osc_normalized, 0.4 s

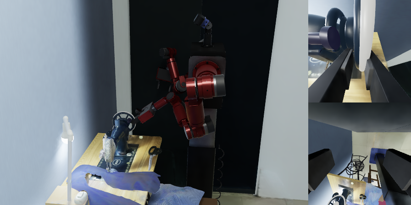R 287 -430 214, 22 -1 -97, -97 -4 -22, 78. L 410 73 157, 80 1 -60, 1 -100 0, 16. Camera 42 1831 932, 13 -93 -34, -99 -14 0

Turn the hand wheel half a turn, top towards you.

[0.000, 0.000, 0.000, 0.000, 0.000, 0.000, -1.00, 0.002, 0.000, -0.110, 0.007, -0.145, 0.000, 0.62]
